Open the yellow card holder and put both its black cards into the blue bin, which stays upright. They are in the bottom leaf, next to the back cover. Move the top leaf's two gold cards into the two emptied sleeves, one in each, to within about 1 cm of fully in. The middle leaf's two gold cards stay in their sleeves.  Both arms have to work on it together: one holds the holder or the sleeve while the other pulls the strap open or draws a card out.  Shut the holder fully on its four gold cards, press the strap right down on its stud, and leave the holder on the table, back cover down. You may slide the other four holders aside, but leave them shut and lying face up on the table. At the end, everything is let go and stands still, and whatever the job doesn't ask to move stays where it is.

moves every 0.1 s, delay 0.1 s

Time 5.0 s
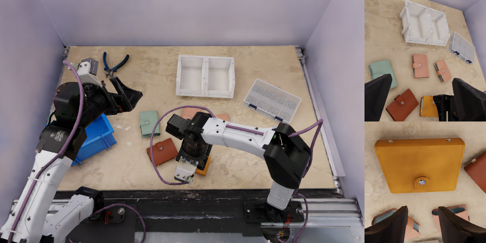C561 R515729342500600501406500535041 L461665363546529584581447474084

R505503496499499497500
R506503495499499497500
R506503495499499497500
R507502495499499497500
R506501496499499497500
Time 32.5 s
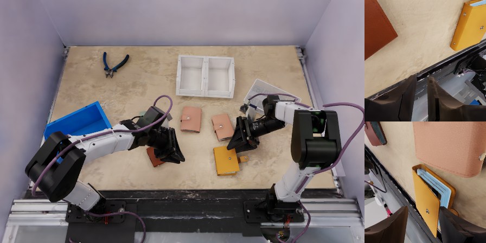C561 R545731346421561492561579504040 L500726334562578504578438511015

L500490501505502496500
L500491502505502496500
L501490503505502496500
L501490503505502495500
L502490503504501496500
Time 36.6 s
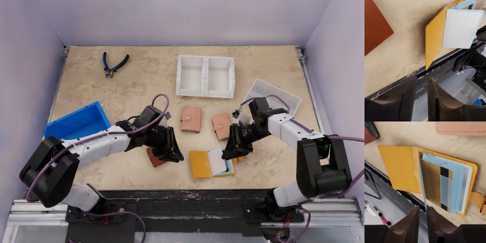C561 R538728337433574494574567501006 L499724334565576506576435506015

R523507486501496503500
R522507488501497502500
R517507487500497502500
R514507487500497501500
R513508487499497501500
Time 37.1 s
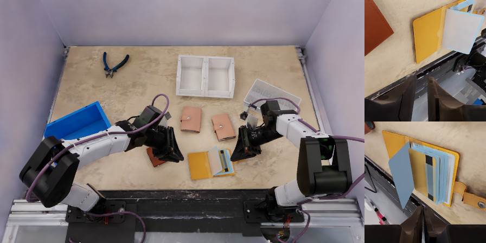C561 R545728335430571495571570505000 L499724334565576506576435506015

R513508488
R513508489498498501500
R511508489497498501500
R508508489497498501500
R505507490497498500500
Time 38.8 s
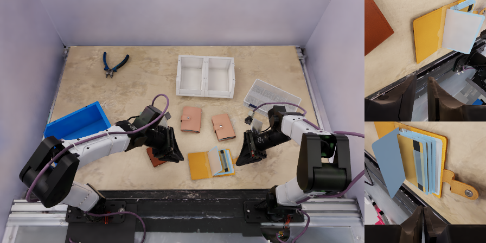C561 R549730332429570492570572506000 L499724334565576506576435507015

R472500508
R464498512500500504500
R460497517501502505500
R466497516501502505500
R463494515502502502500
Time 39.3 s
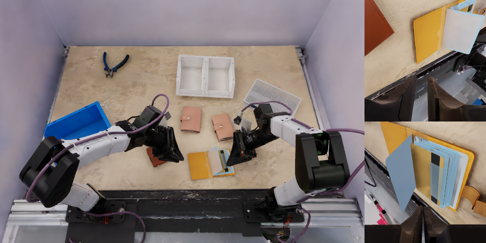C561 R539731332429569487569572507000 L499724334565576506576435507015

R464492516503504498500
R460492516504503494500
R459493516506503490500
R462497519507505487500
R464503519508506485500
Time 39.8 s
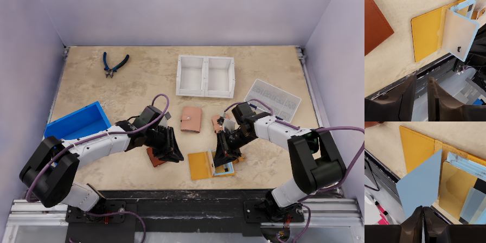C561 R526731331434573483573568508000 L499724334565576506576435507015

R468510517507506486500
R471516517507507488500
R477514517507507492500
R481508518507506495500
R489485519507505500500
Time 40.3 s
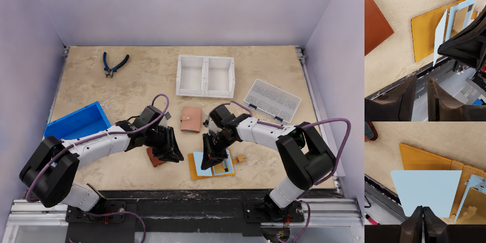C561 R518736330447583484583555509000 L499724334565576506576435507015

R497466519507504504500
R511460517506504507500
R525459514505503509500
R522469510504501508500
R526481504503498508500
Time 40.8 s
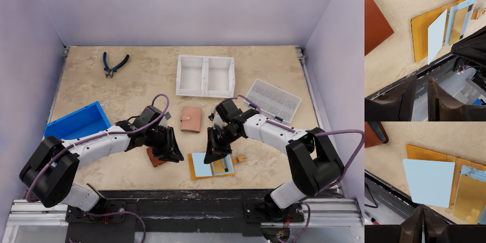C561 R522729334444582491582557505000 L499724334565576506576435507015

R529489500502496509500
R532492500502496509500
R534498500503497509500
R527502498504495508500
R522504496504495507500
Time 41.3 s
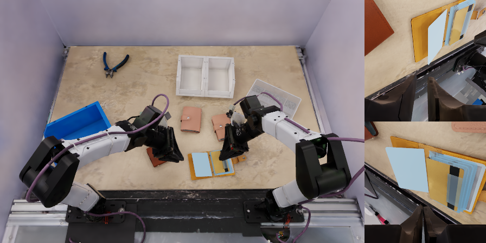C561 R535727335438578490578562502000 L499724334565576506576435507015

R518504499504495506500
R513504500504495505500
R507502500503496504500
R502505499502497503500
R499506499501498503500
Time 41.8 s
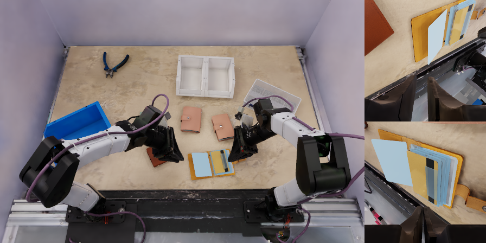C561 R542730335435576491576565506000 L499724334565576506576435507015

R498508501501499503500
R497509503502499503500
R497508505503499503500
R496508506504499503500
R497505507504500503500
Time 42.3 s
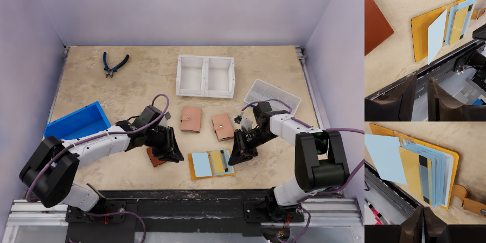C561 R543733333435575488575566506000 L499724334565576506576435507015

R497503507503500503500
R497500507503500502500
R497499507503500502500
R497499506503500502500
R497499507503500502500
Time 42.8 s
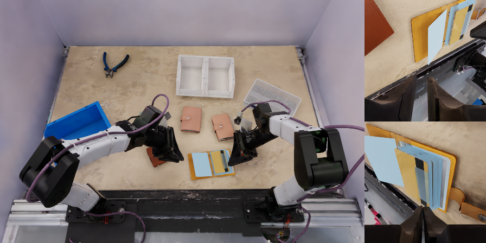C561 R543734333435575488575566506000 L499724334565576506576435507015

R497498506503500502500
R497498504
R498499503
R499499502
hold
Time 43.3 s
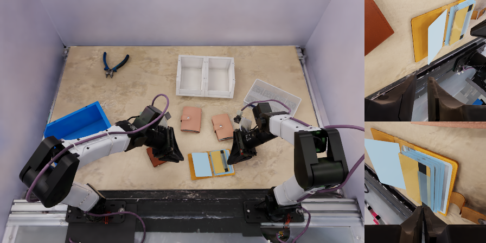C561 R542734334433574490574567507000 L499724334565576506576435507015

hold
hold
L515503501500499496500
L530506503501499492500
L535506504501498491500
L542505505502498488500
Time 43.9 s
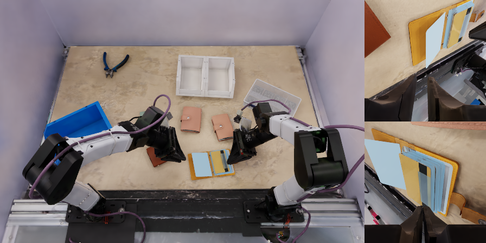C561 R542734334433574490573567507000 L502726334566575506575434508015

L545500508504497486500
L543498510504497486500
L540499509504497486500
L535497509504497487500
L532495508504497488500
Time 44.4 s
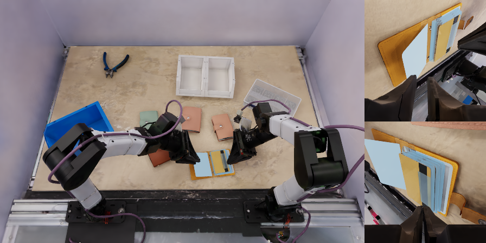C561 R542734334433574490573567507000 L515730335573568507567427509015

L528495506504498490500
L524494506503498491500
L518492506503498492500
L516493506503499494500
L515493505503499494500
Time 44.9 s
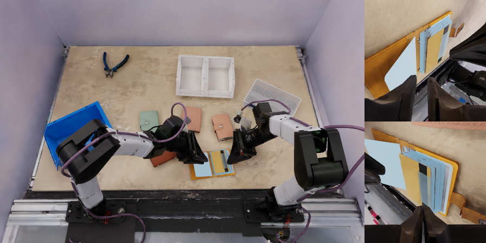C561 R542734334433574490573567508000 L522732336577563510562422510015

L515496504503500495500
L516497504503500496500
L515496504503500496500
L514492505504500495500
L514489506504500495500
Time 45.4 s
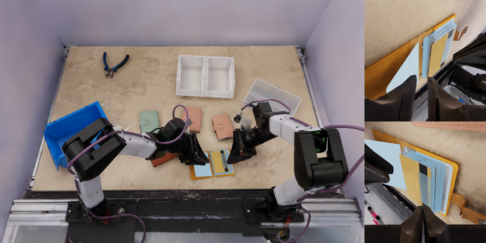C561 R542734335433574490573567508000 L523736336577564509563423511015

L513486507504500494500
L512487506504500495500
L512487506504500495500
L512487505503500495500
L511488505503500495500
